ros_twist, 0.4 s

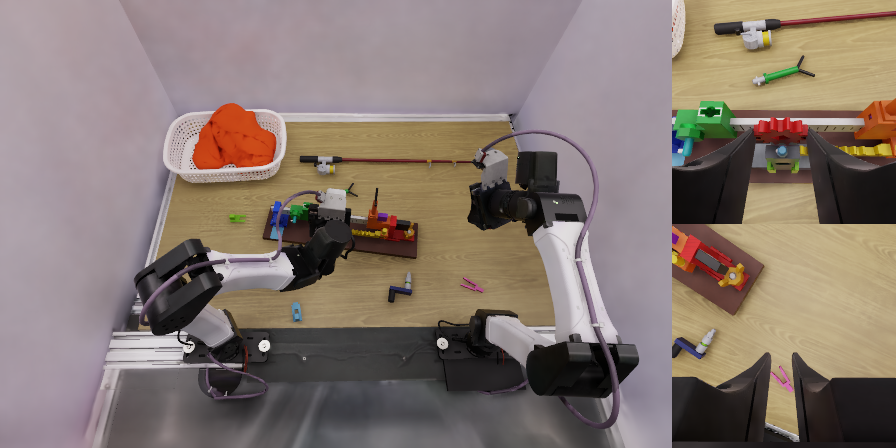R 248 -280 210, 58 27 -77, 43 -91 0, 18. L 294 47 134, 96 -14 -26, -14 -99 0, 45. Camera -183 49 938, 49 -1 -87, -1 -100 1

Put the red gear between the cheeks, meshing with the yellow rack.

right_twist: {linear: {x: 0.000, y: 0.000, z: 0.000}, angular: {x: 0.00, y: 0.00, z: 0.00}}
right_gripper: {position: 0.018}
left_twist: {linear: {x: -0.001, y: 0.001, z: -0.017}, angular: {x: 0.01, y: 0.00, z: -0.01}}
left_gripper: {position: 0.000}
